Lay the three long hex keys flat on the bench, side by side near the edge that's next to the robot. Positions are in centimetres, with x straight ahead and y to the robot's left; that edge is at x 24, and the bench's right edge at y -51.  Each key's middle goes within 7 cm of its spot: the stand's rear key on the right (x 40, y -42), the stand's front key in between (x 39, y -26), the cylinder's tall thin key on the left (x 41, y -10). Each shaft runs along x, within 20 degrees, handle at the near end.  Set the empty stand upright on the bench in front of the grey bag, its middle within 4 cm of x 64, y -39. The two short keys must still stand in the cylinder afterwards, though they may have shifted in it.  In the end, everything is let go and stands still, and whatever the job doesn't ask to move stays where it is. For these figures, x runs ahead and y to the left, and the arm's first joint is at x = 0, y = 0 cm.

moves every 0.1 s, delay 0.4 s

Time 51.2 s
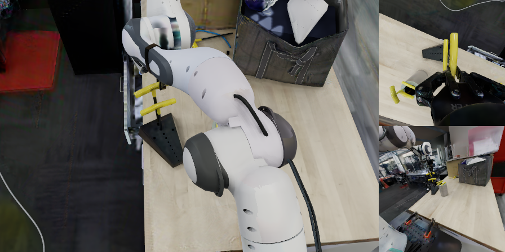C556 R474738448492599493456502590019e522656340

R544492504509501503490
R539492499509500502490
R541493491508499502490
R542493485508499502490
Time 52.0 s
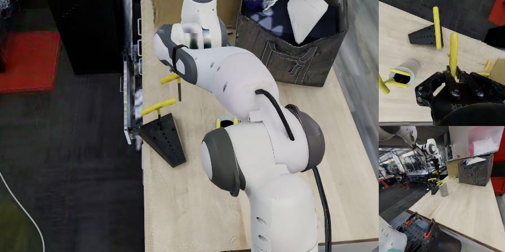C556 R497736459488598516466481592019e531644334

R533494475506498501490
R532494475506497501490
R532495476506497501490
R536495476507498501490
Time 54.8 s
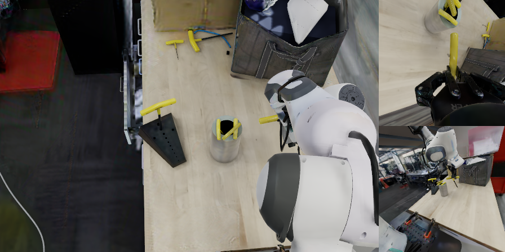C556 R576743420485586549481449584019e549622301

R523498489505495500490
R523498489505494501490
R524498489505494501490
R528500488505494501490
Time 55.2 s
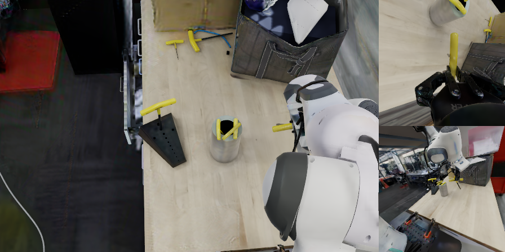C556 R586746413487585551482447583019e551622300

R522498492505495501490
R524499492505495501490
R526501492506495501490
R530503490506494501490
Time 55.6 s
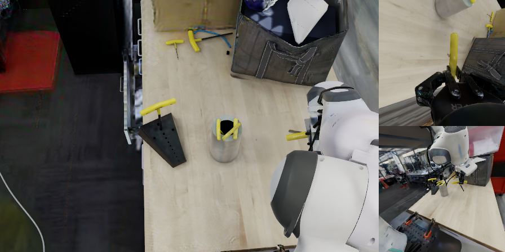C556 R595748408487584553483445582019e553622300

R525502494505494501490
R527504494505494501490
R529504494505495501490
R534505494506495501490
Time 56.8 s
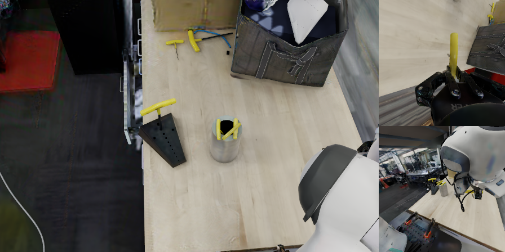C556 R624754387487579560486438578019e563624298

R534505500506495500490
R532512498506495500490
R529518496506495500490
R523516499505495500490
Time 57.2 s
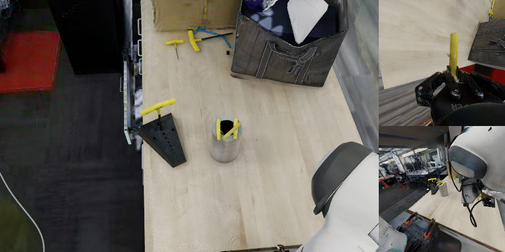C556 R632756382487577562487437576019e567625299

R518523496505495500490
R514528494504495499490
R510522499504495499490
R509526497504494499490
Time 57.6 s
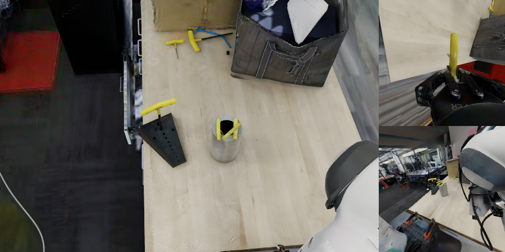C556 R641760377487576564488435575019e572628301

R510529494504494499490
R509527496503494499490
R509537493502495499490
R508545491501495499490
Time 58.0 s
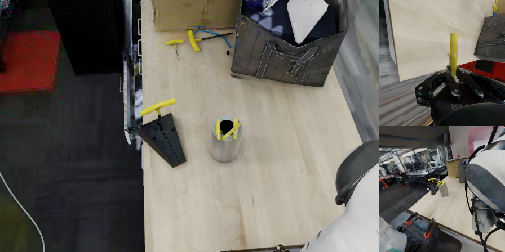C556 R644767371487575565489434574019e578631303

R506541494500494499490
R505545496500494499490
R505544499501494499490
R504543501501494499490
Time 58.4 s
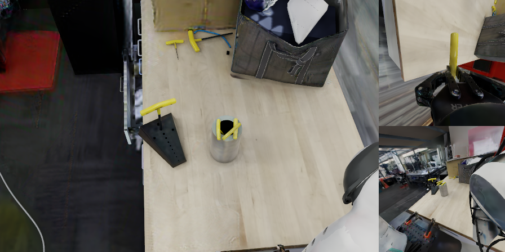C556 R645772367487573567489432572020e582634304

R503535504501494500490
R503531507501494500490
R504527509502494499490
R504525510503494499490
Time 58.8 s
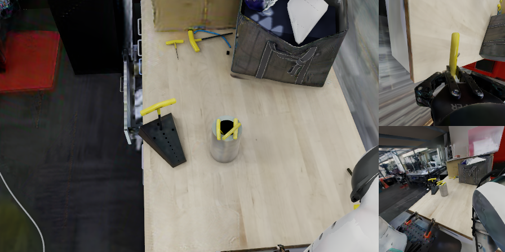C556 R646781362487574566489433573021e586637306

R504523510503495499490
R503520510503495499490
R503518511503495499490
R503517512503495499490
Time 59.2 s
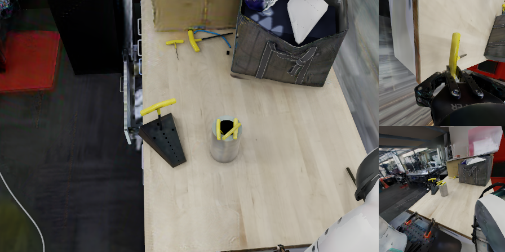C556 R646788360486575565488434574021e590642308

R504516512504495499490
R503514512504495499490
R503512512504495499490
R503509513504495499490
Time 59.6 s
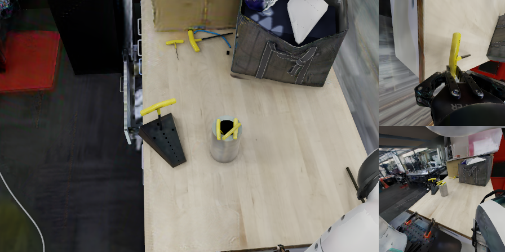C556 R646792360486575565488434574021e591644309

R503507513504495499490
R503506513504495499490
R503506513504496499490
R502505511503496500490
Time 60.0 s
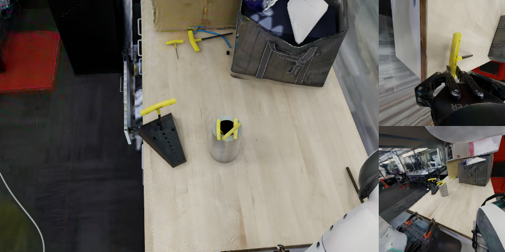C556 R647794359486575564488434574020e593646310

R502503508502497500490
R502501504
hold
R499498499
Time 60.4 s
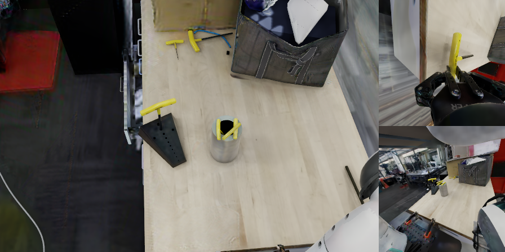C556 R647795361485574565486433573020e594647310

R498497498
R498497498
R498497498
R498497498
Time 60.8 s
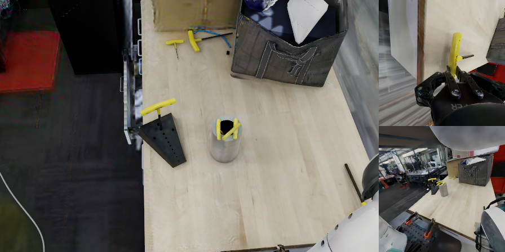C556 R648796363485573566485432571020e596649311

R498497498
R498497499
R498497499
R498497499
R498497499
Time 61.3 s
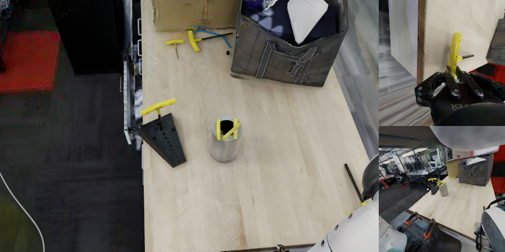C556 R648796363484573566484432571020e596649311

R500495494500501501526
R501492490500502501526
R503481483500501501526
R504471478500501500518
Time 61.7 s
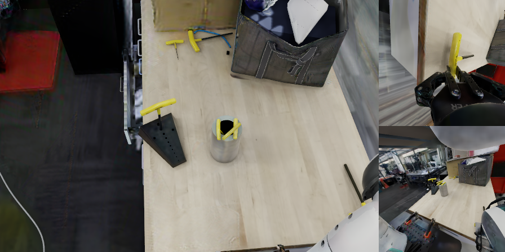C556 R648796363484573566483432571020e596649310

R496458485500501500508
R487448493499501500500
R471455506498500500500
R460464514496499500500
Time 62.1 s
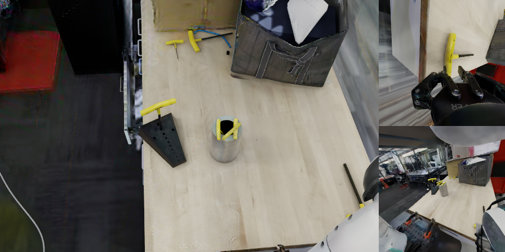C556 R649794360484573566484432572042e594646309

R453476517495499500500
R464489511494500499500
R465493511494500498500
R466493512493500498500
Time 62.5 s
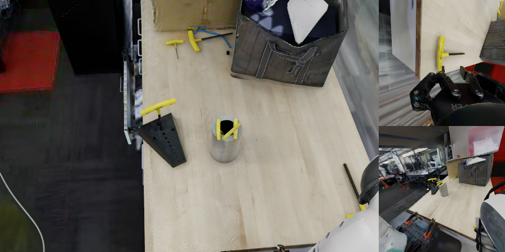C556 R647780359484573567484431571046e588638304

R463491515493501498500
R471492512494501498500
R469490513495501498500
R468489514495501497500
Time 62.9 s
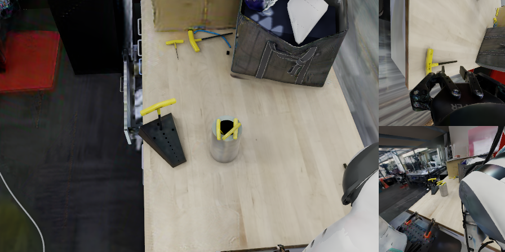C556 R635775364482575564482433573046e579631302

R464488516494501497500
R471491513495502498500
R469490514495502498500
R468490514495502498500
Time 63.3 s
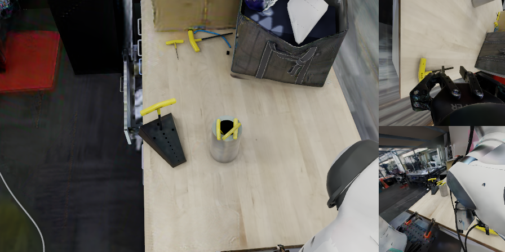C556 R624771370481577560481437575046e571627301

R464489516495501497500
R471491512495501497500
R469490513495501497500
R468489513495501498500
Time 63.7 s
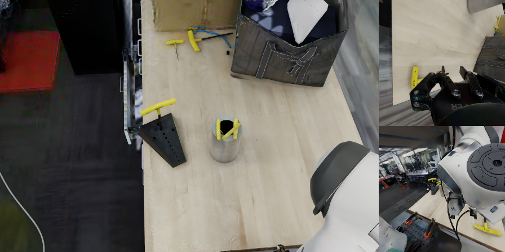C556 R614767375481580557480440577046e565624299

R464488515494501498500
R471491512495501498500
R470491513495501497500
R468490514495501497500
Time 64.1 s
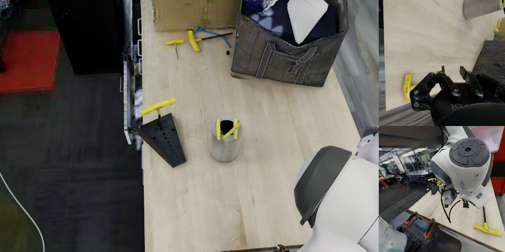C556 R605764380482582555478442579046e560623297

R464489516495500497500
R471492512496501498500
R470491513496501498500
R469491514495501498500
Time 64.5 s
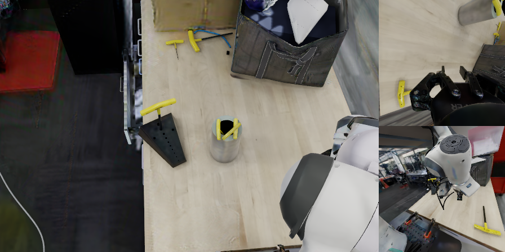C556 R596760385481584552477445581046e554621295

R464489517495501497500
R471491514496501497500
R469491514497501498500
R468490515496501498500
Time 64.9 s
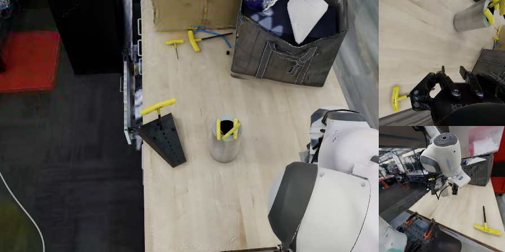C556 R586757390481586548476448582046e550620293

R464489517496501498500
R471492515497501498500
R469491517497501498500
R468490518497501498500
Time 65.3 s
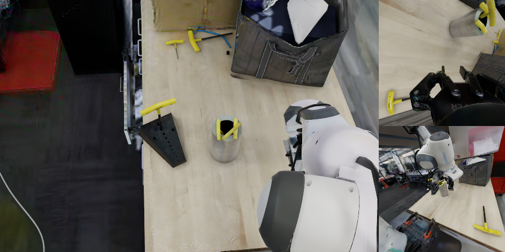C556 R575752395482588544474452584046e547619291

R464488522497501498500
R471490520
R469489523498501499500
R467489524497500499500
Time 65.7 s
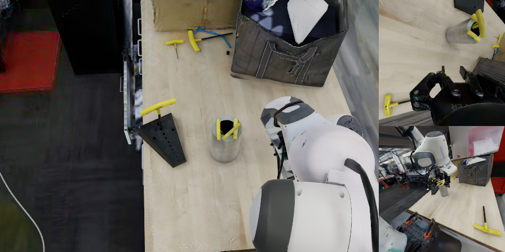C556 R566750398482590541473456586046e544619290

R462488527497500500500
R467491523
R464493523496500502500
R462494524495499501500
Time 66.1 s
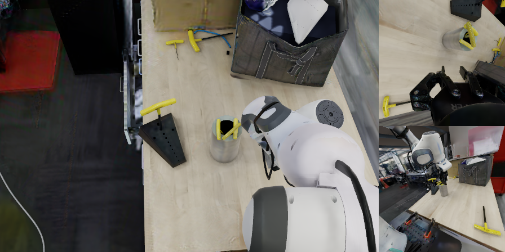C556 R557746402484591537471460587046e542619289

R457493528494499501500
R464497525495499502500
R462500526494499502500
R461502527493499502500
